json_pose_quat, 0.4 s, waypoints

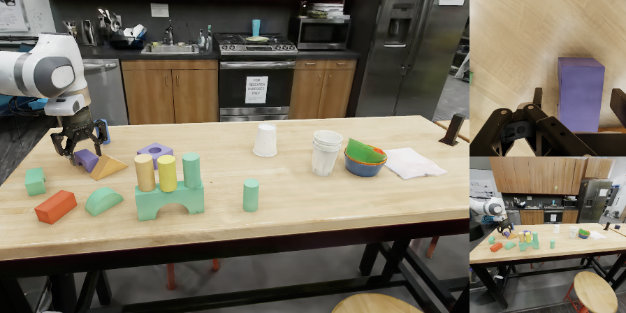R 673 11 26, 1 0 -100, 80 -60 0, 71. Camera -56 -476 487, 87 7 -50, 9 -100 3
{"arm": {"position": [0.673, 0.011, 0.026], "rotation": [0.002, 0.893, 0.450, 0.002], "gripper": 0.071}}

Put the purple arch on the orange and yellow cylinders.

{"arm": {"position": [0.673, 0.012, 0.026], "rotation": [0.000, 0.893, 0.449, 0.000], "gripper": 0.068}}
